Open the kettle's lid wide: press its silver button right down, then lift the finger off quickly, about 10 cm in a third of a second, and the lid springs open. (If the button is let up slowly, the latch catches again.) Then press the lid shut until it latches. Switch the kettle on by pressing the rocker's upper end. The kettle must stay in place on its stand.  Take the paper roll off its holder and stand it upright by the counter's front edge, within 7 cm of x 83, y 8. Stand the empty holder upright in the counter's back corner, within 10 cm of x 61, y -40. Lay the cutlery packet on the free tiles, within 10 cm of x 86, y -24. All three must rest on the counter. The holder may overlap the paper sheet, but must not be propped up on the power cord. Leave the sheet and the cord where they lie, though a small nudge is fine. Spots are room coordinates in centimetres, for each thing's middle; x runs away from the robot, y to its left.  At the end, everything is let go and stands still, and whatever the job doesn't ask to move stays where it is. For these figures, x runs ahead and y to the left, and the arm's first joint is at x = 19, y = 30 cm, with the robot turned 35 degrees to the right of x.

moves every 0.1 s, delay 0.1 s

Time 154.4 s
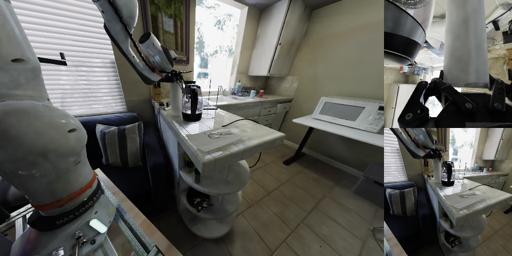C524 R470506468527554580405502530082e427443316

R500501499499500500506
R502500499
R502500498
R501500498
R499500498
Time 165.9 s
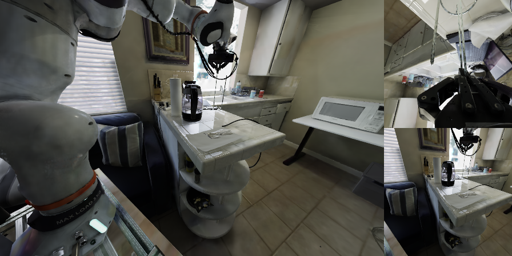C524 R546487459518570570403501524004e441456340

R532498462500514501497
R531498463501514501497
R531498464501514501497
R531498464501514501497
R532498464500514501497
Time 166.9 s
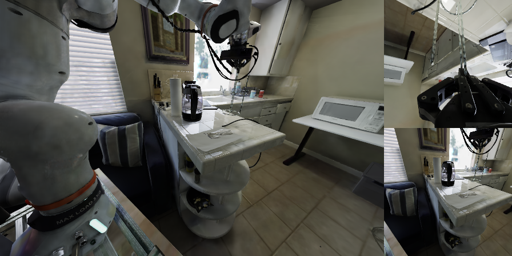C524 R571487431540570560416501555004e442452334

R535497463500514500497
R536497464501515500497
R536498464501515500497
R537499465500515500497
R539500465500515500497
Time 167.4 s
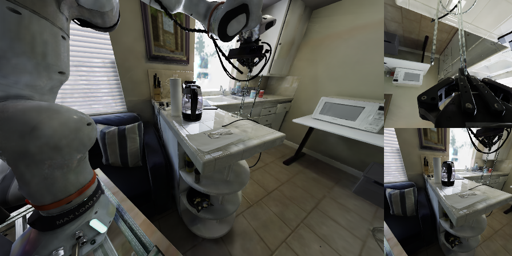C524 R582487416548570553427499568004e444452332

R540500466499515499497
R541505467499515499497
R541510468499515498497
R535509477499513498497
R526518487499509498497
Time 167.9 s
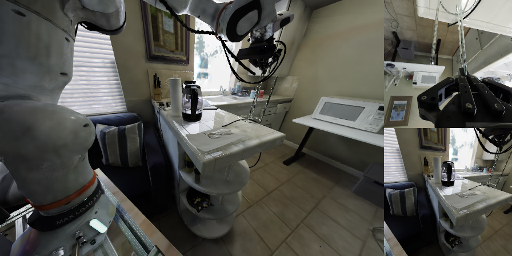C524 R593490403556570545439499579004e446453333

R518523495499505498497
R513526500499503499497
R511525501
R510520502
R510513502
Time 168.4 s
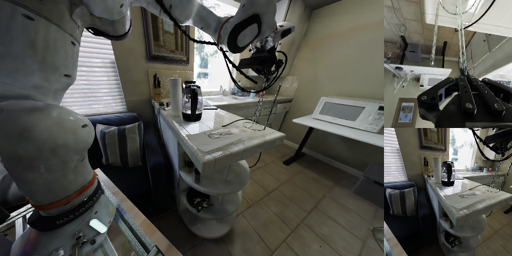C524 R596499401558571541442501581004e448455335

R509509502
R509507502
R508507502
R509508502
R509508502
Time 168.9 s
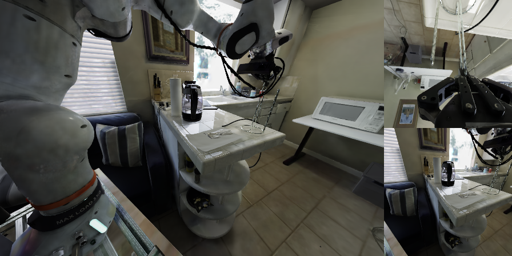C524 R596503401558571540442500582004e448456336

R509508502
R509505502
R508503502
R508503502
R508503502
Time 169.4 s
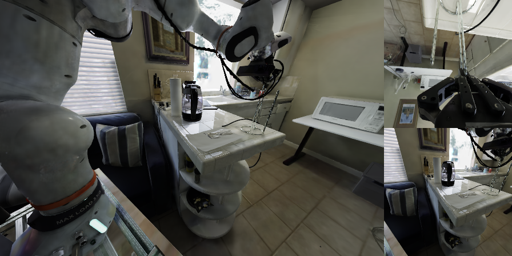C524 R596504401558571541442500582004e448456336

R508503502
R508503501
R508503501
R507503501
R505503502
R503503502
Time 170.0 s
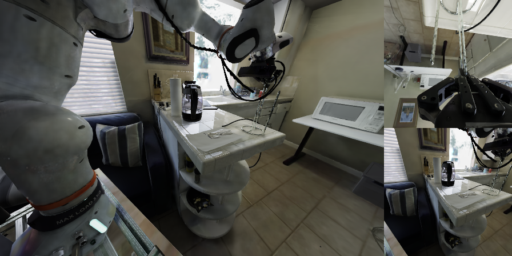C524 R598504401559569542442500582004e449456336

R502502502
R500503501
R499503500
R499503499
R498503499
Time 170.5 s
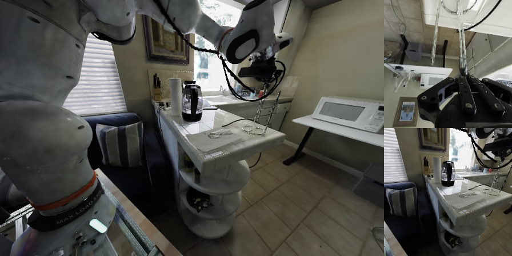C524 R598504401559569542442501582004e450457337

R498503499
R498503499
R498503499
R498503499
R498503499
R498503499500500501540
R498503499500500501540
R498502499500500501539
R499497500501500500528
R500492501501500499519
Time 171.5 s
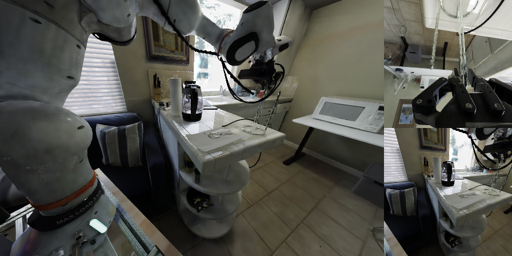C524 R598507401558571541442501582035e450458337

R500491501502500499509
R500491501
R499491501
R499493501
R500496501
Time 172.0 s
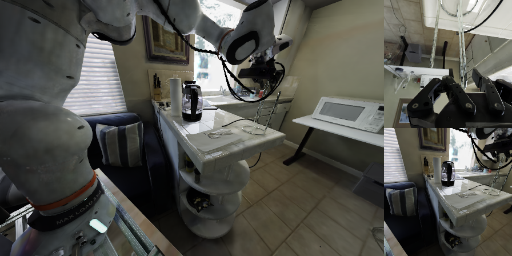C524 R598505401558570541442500582045e450457337

hold
hold
hold
R489496492
R478490483
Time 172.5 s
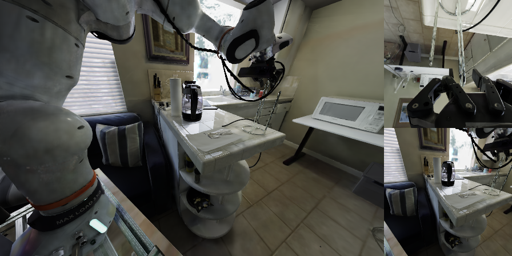C524 R598505401559569542442499581045e448456335

R473489480
R461494478498500502500
R452501477497501505500
R453506479497501506500
R449513482497501508509
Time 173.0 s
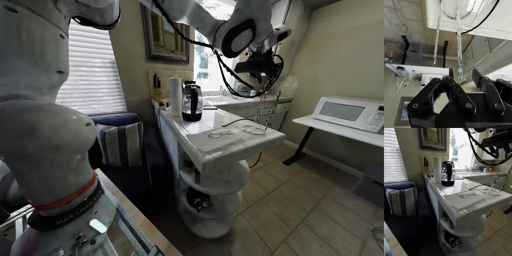C524 R588500396558571540443501582045e443450328

R448518483497501509509
R447521484497501509508
R445523485497501510506
R444524485498501510506
R445523486498501511506
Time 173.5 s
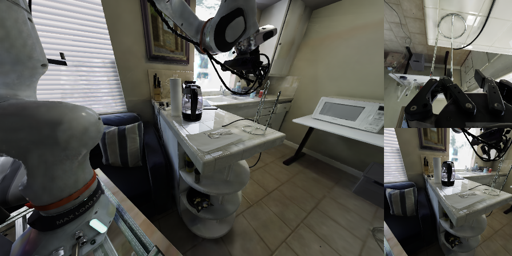C524 R573505391554578533445502584060e437444312

R444524485499500512505
R444523485498500513505
R448521484497501511500
R452525483496502511506
R455530482495502512506
